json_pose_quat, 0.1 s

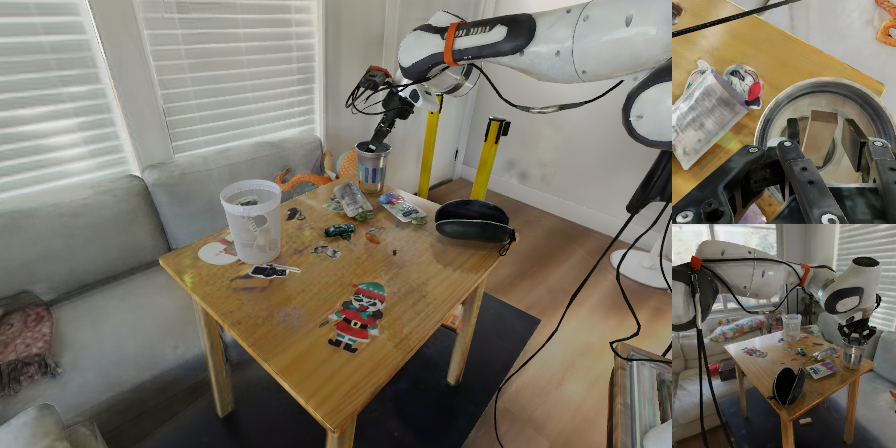R 772 -205 117, 44 16 -89, 35 -94 1, 37. Camera 326 588 444, 49 -70 -53, -82 -58 0
{"arm": {"position": [0.772, -0.205, 0.117], "rotation": [0.039, -0.956, -0.172, -0.236], "gripper": 0.037}}

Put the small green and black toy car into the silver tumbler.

{"arm": {"position": [0.763, -0.200, 0.160], "rotation": [0.039, -0.956, -0.169, -0.236]}}
